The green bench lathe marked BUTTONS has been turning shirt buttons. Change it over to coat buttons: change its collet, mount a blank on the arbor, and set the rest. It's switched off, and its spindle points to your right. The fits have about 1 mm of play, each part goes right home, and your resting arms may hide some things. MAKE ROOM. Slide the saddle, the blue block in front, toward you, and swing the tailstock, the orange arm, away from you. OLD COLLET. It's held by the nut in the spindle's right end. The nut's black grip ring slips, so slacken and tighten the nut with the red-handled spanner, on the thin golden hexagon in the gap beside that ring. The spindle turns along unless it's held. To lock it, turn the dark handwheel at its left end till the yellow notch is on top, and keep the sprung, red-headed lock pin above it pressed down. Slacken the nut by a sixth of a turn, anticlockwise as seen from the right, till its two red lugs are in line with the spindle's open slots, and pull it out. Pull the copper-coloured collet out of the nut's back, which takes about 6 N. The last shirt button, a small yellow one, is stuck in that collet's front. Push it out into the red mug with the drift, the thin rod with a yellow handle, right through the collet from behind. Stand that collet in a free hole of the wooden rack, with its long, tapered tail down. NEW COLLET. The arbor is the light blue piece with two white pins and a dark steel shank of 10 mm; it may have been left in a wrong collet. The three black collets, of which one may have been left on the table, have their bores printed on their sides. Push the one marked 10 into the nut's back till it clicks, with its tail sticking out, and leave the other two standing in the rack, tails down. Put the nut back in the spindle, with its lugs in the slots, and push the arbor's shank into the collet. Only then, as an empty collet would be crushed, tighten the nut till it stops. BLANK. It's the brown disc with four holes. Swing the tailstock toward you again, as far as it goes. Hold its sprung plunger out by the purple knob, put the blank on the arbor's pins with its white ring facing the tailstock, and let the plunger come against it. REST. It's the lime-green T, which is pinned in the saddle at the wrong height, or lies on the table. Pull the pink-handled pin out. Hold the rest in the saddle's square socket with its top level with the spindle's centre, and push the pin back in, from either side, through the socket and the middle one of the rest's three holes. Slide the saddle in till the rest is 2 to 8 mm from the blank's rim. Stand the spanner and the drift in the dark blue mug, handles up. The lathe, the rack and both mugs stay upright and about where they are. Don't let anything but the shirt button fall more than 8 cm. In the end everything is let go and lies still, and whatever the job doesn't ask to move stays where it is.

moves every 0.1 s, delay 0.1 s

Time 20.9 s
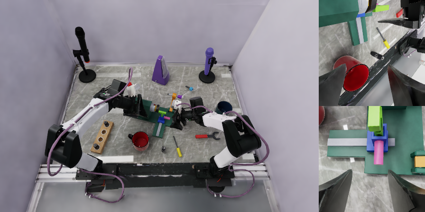C560 R520731360416552515521506597063 L481703355570569516571434477072

R487507510506504500500 L481494516478484485500
R493502508505504501500 L481494517479483485500
R498499506505504501500 L481494517480483485505
R499498505504503501500 L482494518480483484505
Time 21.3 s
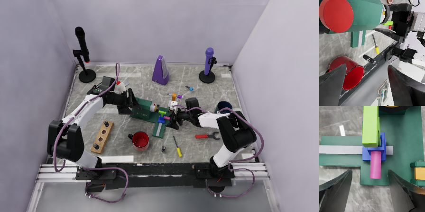C560 R516734362416552517522503597063 L474704362574565519566425503073

R500500503503503500500 L482494520481483484505
R500501502503502500500 L482494522481483484500
R500501501502502500500 L481493523482483484500
L481492523483482484500
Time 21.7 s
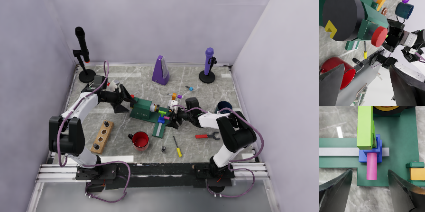C560 R516733363416551520524501597063 L467704369576561523555421528078

L480492523483482484500
L480493523482482484500
L480498522482483484505
L481502522483483484505
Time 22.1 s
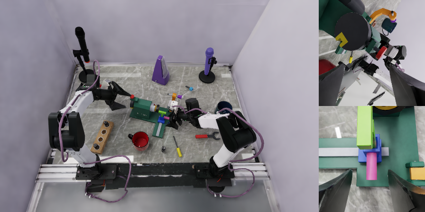C560 R516734363417551521525500597063 L460704377577557530539422549079

L486513516486487486500
L491520510490491488500
L495525504492495490500
L497527498492497491500
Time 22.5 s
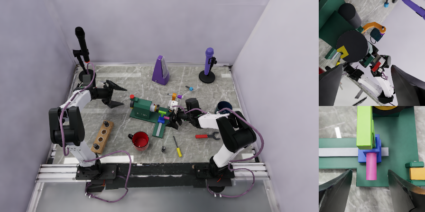C560 R516734363417551521525500597063 L455707384576554536525424561083

L497522497493498492500
L500517495495498493500
L503514493496499494500
L505513491496500494500
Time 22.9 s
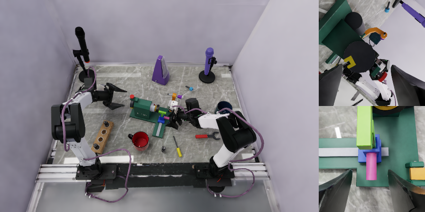C560 R516734363417551521525500597063 L455713385576553537521426564083

L507512491495500494500
L508513490495500495500
L509514489494500495500
L509513489494501495500
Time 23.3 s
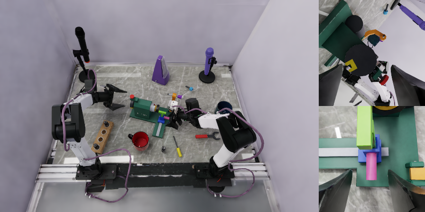C560 R516734363417551521525500597063 L455715386576552539518425564083

L508511489495502496500
L505510490495502496500
L504510489495502496500
L504510488494502496500
